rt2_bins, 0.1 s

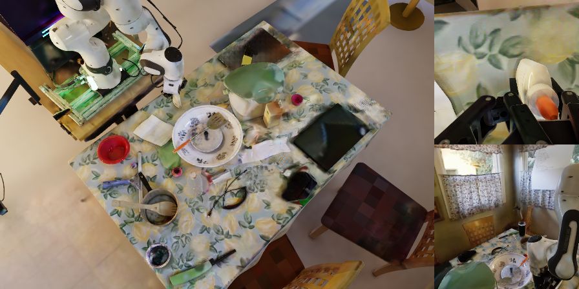R 296 167 85, -18 3 -98, 17 99 0, 37. Camera 1058 -374 1369, -29 33 -90, 75 66 0

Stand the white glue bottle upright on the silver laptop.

0 128 128 128 128 128 128 254
